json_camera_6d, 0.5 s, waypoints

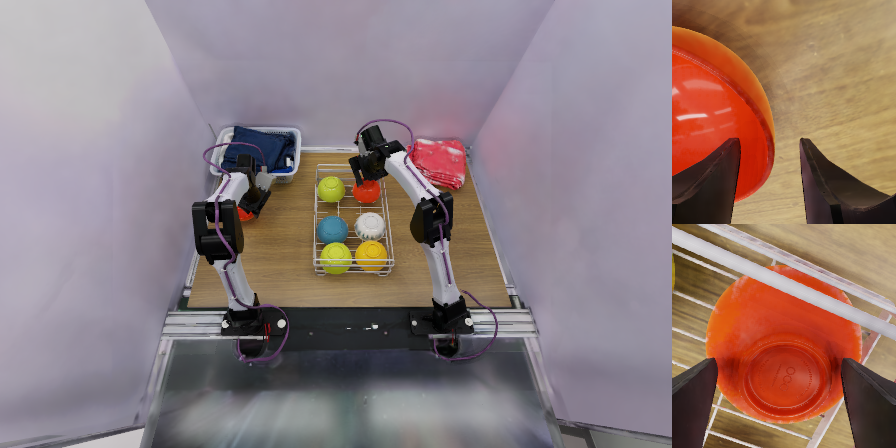R 116 -170 1064, -20 4 98, 91 -35 20, 70. L -312 -45 1053, -3 27 96, 90 44 -9, 34. Camera 952, 1 -49 -87
{"right": {"position": [0.116, -0.170, 1.064], "rotation": [-0.352, -0.935, -0.039, 0.913, -0.353, 0.204], "gripper": 0.070}, "left": {"position": [-0.312, -0.045, 1.053], "rotation": [0.443, -0.860, 0.253, 0.896, 0.435, -0.088], "gripper": 0.034}}

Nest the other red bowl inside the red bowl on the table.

{"right": {"position": [0.119, -0.167, 1.061], "rotation": [-0.347, -0.937, -0.049, 0.914, -0.349, 0.204], "gripper": 0.070}, "left": {"position": [-0.311, -0.070, 1.012], "rotation": [0.443, -0.869, 0.219, 0.895, 0.440, -0.067], "gripper": 0.034}}
